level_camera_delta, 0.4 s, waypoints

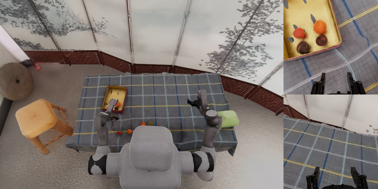R 374 1138 582, -18 57 80, 97 -4 25, 70. L -229 1308 513, 19 89 41, 92 -1 -40, 47. Camera 1397, -1 88 48, 100 1 0

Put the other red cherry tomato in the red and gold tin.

L535516396506517498500
